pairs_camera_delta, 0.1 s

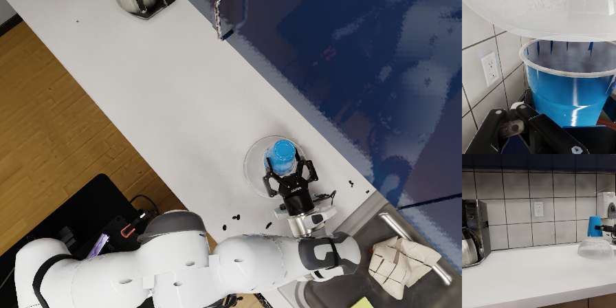R 134 0 1035, -34 -94 4, -94 34 -8, 75. Camera 1174, -1 -23 -97

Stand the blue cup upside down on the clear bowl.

position x=+2 y=+5 z=+19 rotation rx=-0.2 ry=+0.1 rz=+0.2 grip=-1
